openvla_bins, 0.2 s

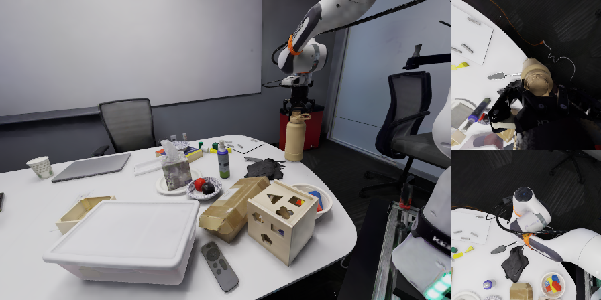R 358 -152 886, 7 91 41, 93 9 -36, 68. Camera 478, -8 -91 -41

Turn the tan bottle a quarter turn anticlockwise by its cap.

128 127 128 128 128 128 82
